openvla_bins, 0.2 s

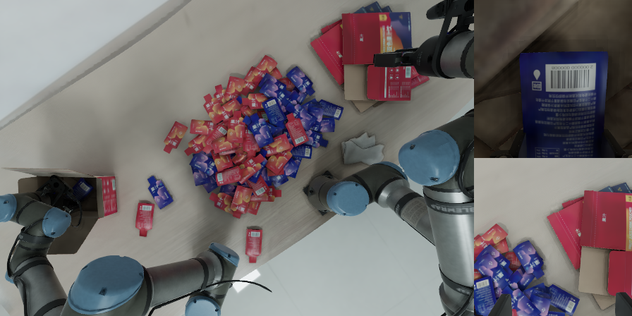R 384 -251 574, -6 -40 91, 99 -13 1, 88. L -662 158 953, 0 5 100, 75 66 -3, 65. Camera 999, 0 -5 -100

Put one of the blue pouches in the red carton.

128 128 128 128 128 128 255 128 128 127 128 128 128 88
